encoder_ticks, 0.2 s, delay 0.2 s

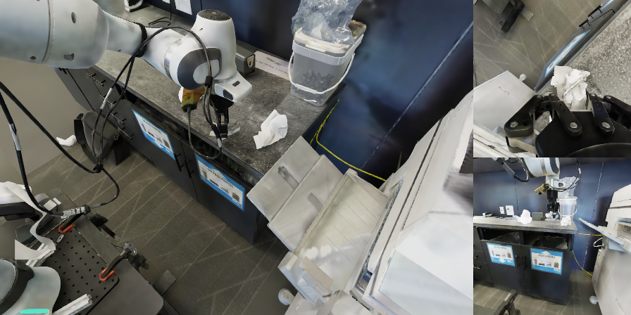R joints -8 28 1 -97 -2 125 41, 666 -83 81, -1 -1 -100, 73 68 -1, 44. Camera 290 -459 636, 46 39 -80, 65 -76 0
1958,2368,2062,944,2023,3475,2515,44

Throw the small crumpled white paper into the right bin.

1958,2364,2061,944,2028,3471,2512,4
